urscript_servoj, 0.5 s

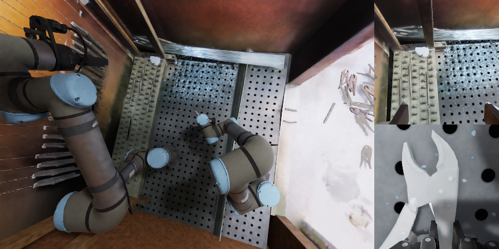R joints 132 -53 120 -157 -89 -240, 293 124 24, -2 -1 -100, -98 -19 2, 21. L joints 109 -107 78 -87 -97 16, 370 546 718, 48 0 -88, 2 -100 1, 87. Camera 186 61 1165, 7 17 -98, 27 -95 -14
servoj([2.2967, -0.9174, 2.0859, -2.7417, -1.5601, -4.1863]) # right
rq_move(194) # right
servoj([1.9015, -1.8723, 1.3623, -1.5203, -1.7016, 0.2745]) # left
rq_move(1) # left

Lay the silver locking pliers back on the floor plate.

servoj([2.2975, -0.9143, 2.0872, -2.7460, -1.5597, -4.1944]) # right
rq_move(162) # right
rq_move(0) # left
